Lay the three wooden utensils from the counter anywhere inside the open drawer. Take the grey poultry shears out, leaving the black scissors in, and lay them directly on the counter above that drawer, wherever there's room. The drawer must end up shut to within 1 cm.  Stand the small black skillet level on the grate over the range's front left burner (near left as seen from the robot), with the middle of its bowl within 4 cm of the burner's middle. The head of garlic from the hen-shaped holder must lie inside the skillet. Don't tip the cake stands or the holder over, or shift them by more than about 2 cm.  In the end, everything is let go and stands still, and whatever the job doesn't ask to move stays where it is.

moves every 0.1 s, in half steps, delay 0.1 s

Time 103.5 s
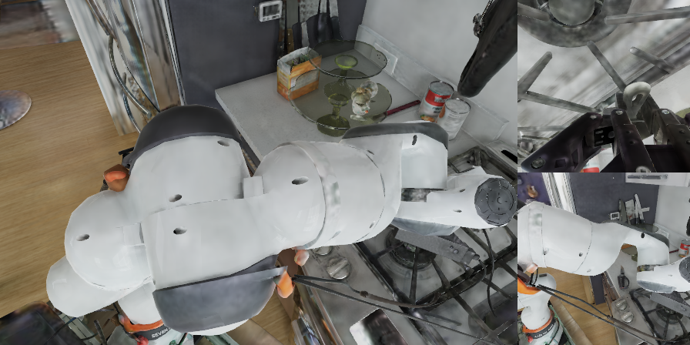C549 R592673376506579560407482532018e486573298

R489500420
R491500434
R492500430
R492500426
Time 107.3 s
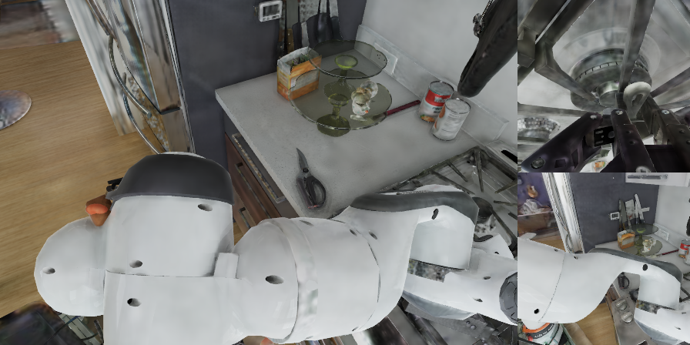C549 R591680347506580560407483531018e482576286

R498498500500500500514
R496500499500500502506
R494502499
R494504499
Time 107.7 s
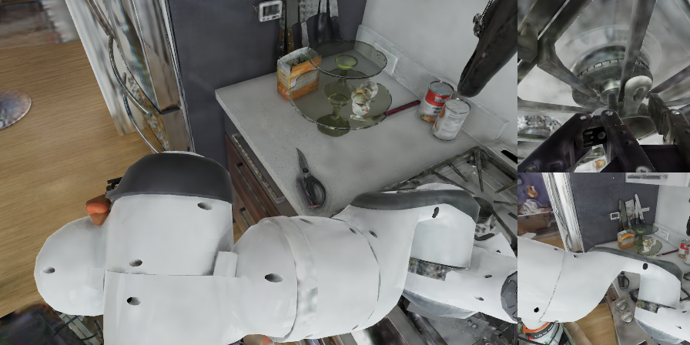C549 R592680347506580560407484532032e482576286

R494504499
R494504499
R494504499
R496504497
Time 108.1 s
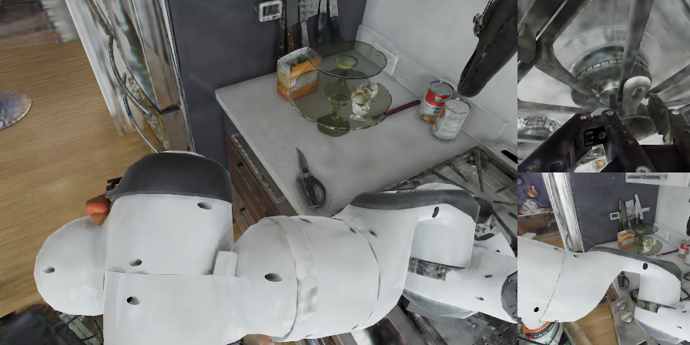C549 R591680347506580560407483532032e482576286

R496504497
R497476481
R495450465
R492424499505492495540
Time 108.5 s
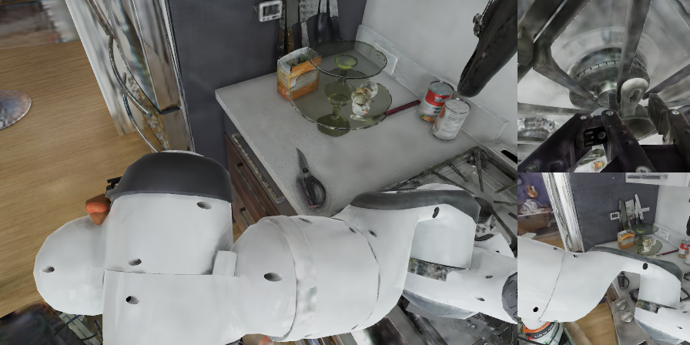C549 R590679346505580560407482531032e481575286

R490408543512486490540
R489420579514480488540
R489438595514478488537
R491452596514478488528
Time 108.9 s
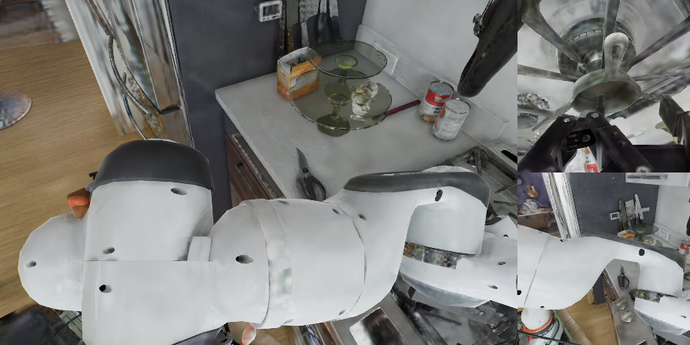C549 R589667353503577564405483525062e478573288

R495470564512484490519
R497470566514484488511e511516479
R498468572516484488500e516522476
R500462587520482487500
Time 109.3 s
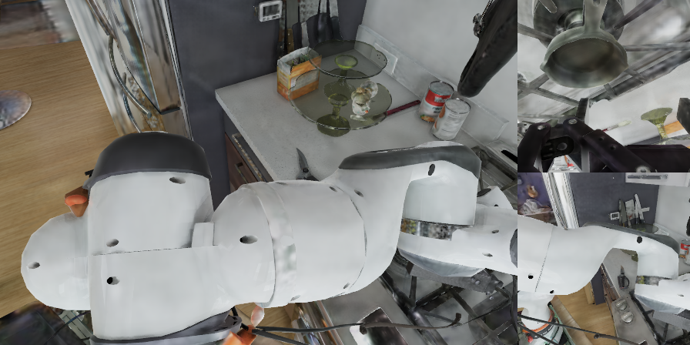C549 R587664362501576565403485518082e479572289

R502470571518486488500
R506468574520486487500
R509462580520484487500
R509456592522482485500
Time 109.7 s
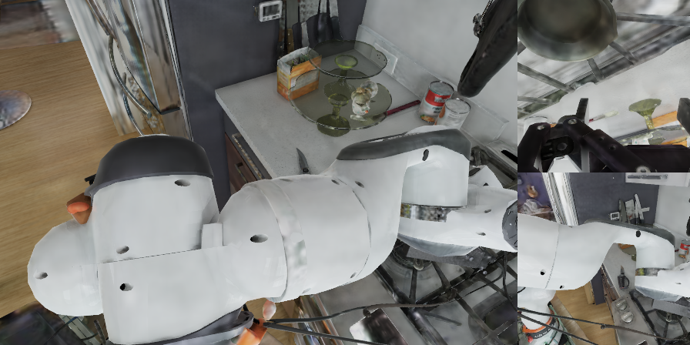C549 R585661373498573568401487511082e480573289

R514462575520486487500
R513460577522488487500
R511460580522486487500
R509456592524486487500
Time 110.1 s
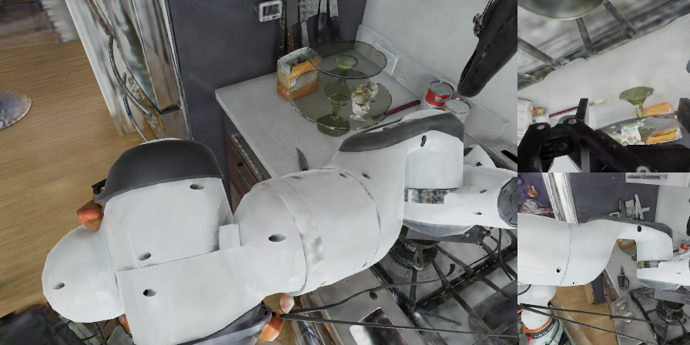C549 R584657384495570571401489503082e484575289

R512462572522488489500
R509462578520490489500
R509462582520490489500
R507460594520488487500
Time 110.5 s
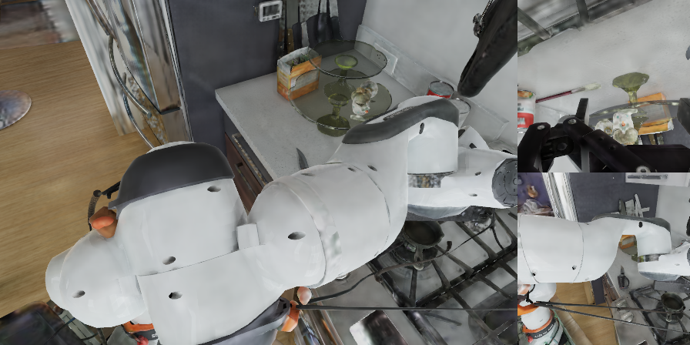C549 R583654396492567574400492496082e488577291

R508466574520490489500
R507466578518492490500
R505466581518494490500
R503466591518492490500e544534502
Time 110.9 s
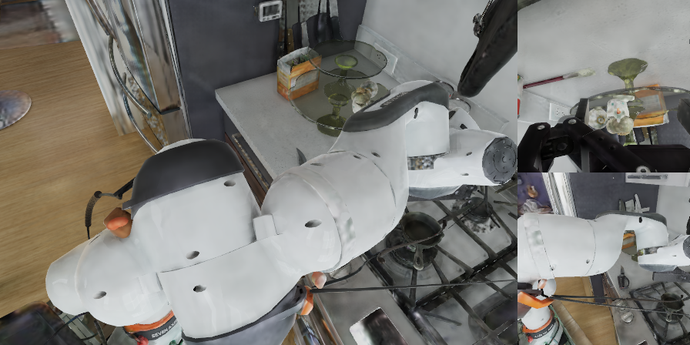C549 R582651407491565576400495492082e491578293

R506472574517494492500e537532497
R503474577515496494500
R505476579515498496500
R503476591513498496500
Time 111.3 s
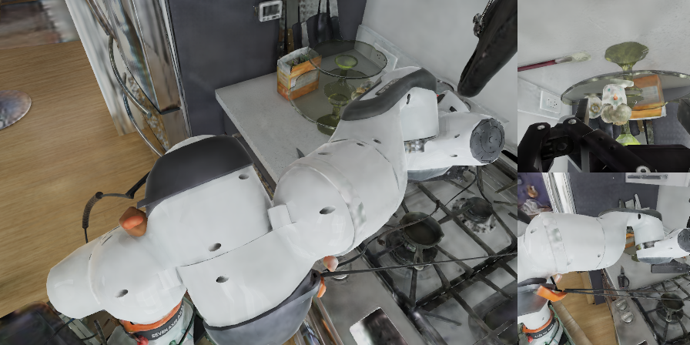C549 R579648418489562577401498488082e495579296

R506480572510500497500
R506484574510500497500
R506486570508502499500
R508488570508504499500
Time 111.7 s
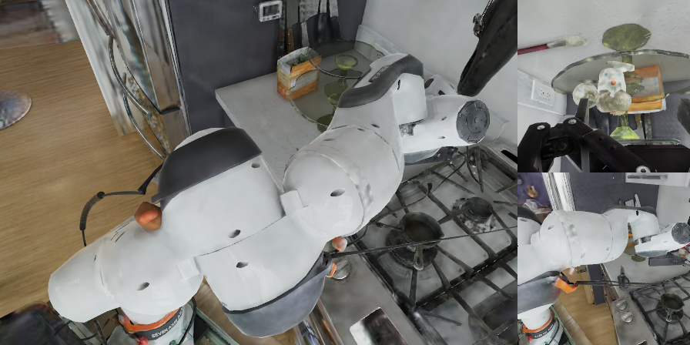C549 R577647429488561578401499486082e498580301

R509490568508504499500
R511490552508504499500
R512492542508502499500
R515492534506504499500
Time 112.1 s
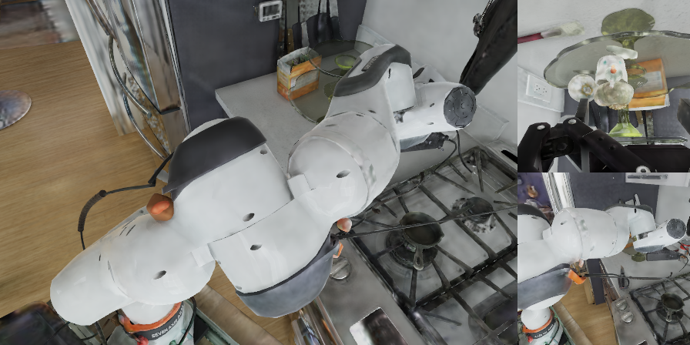C549 R575646437488561578401499486082e500581305

R516492533506504499500
R516492533506504499500e523520505
R514492530506504499500
R514494528506504499500
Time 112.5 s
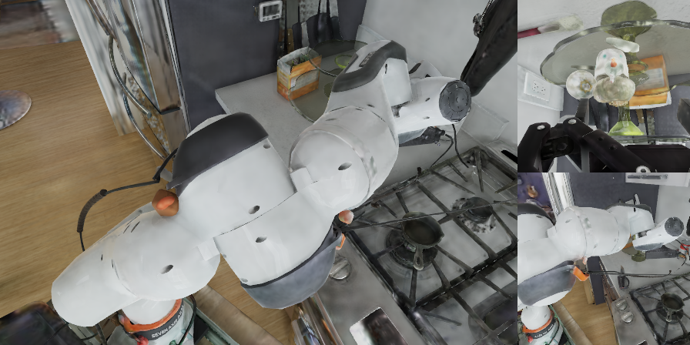C549 R574646440488561579401499486082e500581306

R514494526506502499500
R517496525506502499500
R519496521506502499500
R520496515506502499500
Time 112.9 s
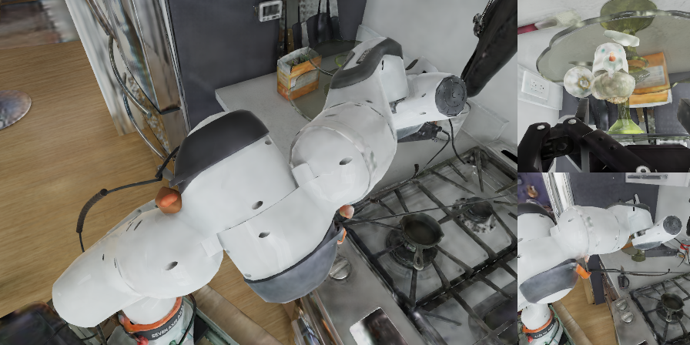C549 R574645443488561579401499486082e501581308

R521496511506502499500
R519496509506502499500
R519496509506502499500
R517498508506502499500
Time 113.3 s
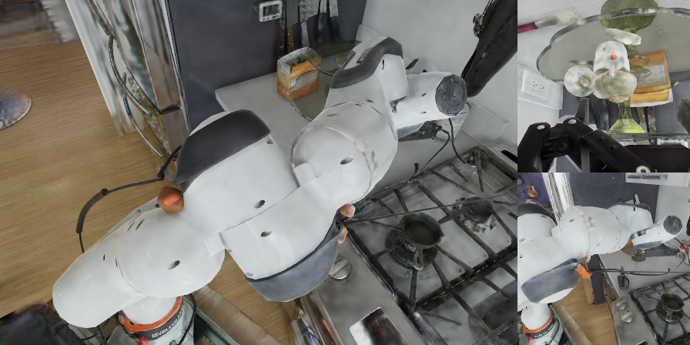C549 R574645443488560579401499486082e502581308

R515498510506502499500
R511498508
R505498505
hold
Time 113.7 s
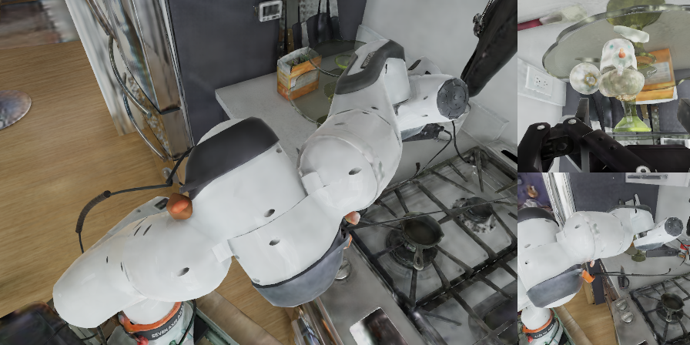C549 R576645444489558580401499487082e503583307

hold
hold
hold
hold
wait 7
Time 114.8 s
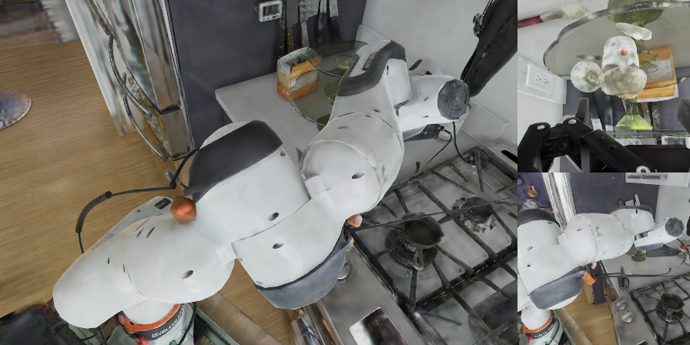C549 R576645445489558581401500487082e504584307

hold
R498502498
R498504498
R498504498
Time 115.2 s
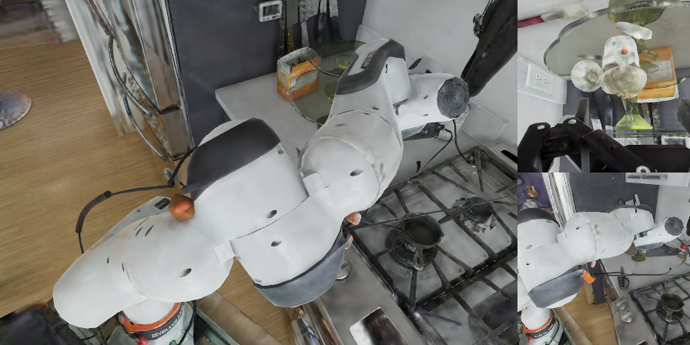C549 R576645445489558581401500487082e504584308

R498504498
R496516514
R494528531
R494538546
R494542556
R497536550
R500530544
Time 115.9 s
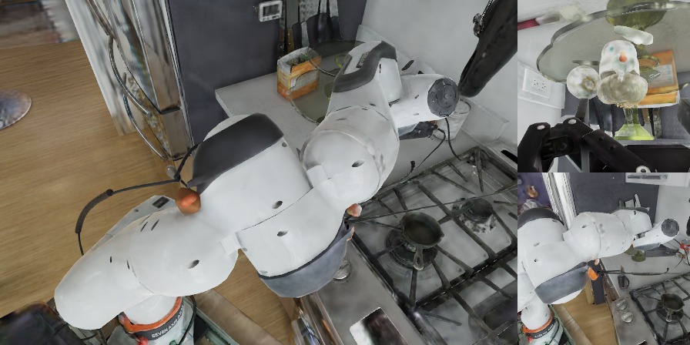C549 R574650450490560580401500487082e505584311

R505524537
R510516530
R512514528
R512512528
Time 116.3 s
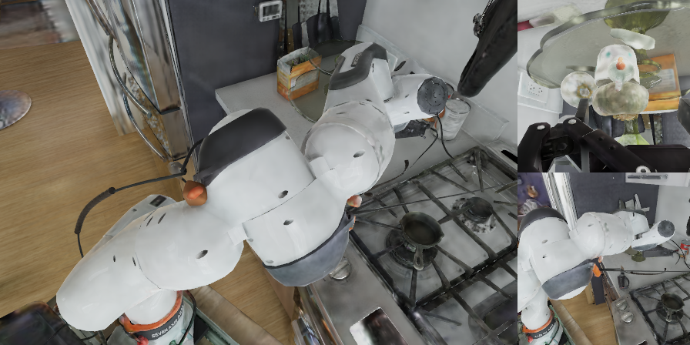C549 R573652453490560579401500487082e506585314

R512512528
R510514530
R510516532
R510516532
